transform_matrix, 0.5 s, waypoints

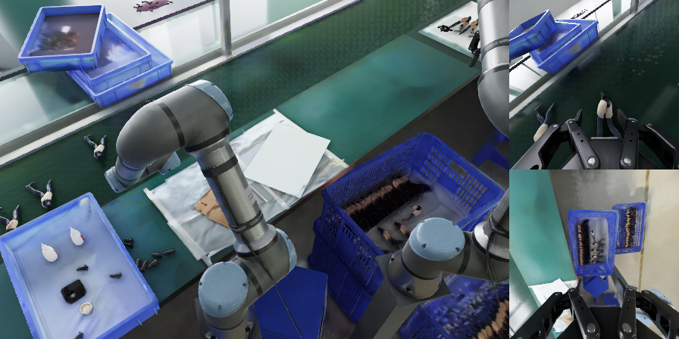R 406 -600 403, -7 16 -98, -95 -32 2, 70. L 739 429 67, 68 5 -73, -24 -93 -29, 74. Camera -396 299 1096, 64 -16 -76, -24 -97 0
right matrix: 0.313 -0.947 -0.075 0.406 -0.934 -0.321 0.156 -0.600 -0.172 0.021 -0.985 0.403; gripper: 0.070
left matrix: 0.694 -0.241 0.678 0.739 -0.374 -0.926 0.054 0.429 0.615 -0.291 -0.733 0.067; gripper: 0.074

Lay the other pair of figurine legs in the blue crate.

left matrix: 0.662 -0.314 0.681 0.762 -0.429 -0.903 0.000 0.422 0.615 -0.292 -0.732 0.005
